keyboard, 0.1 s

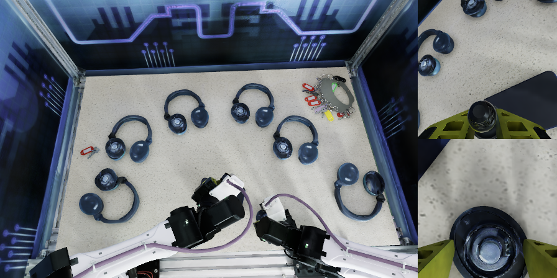R 183 900 104, -18 88 43, 93 0 38, 58. L 10 760 187, 17 66 73, 74 40 -54, 16. Camera 917, -1 92 40, 100 1 0

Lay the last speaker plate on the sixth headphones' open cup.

L> r2 x16
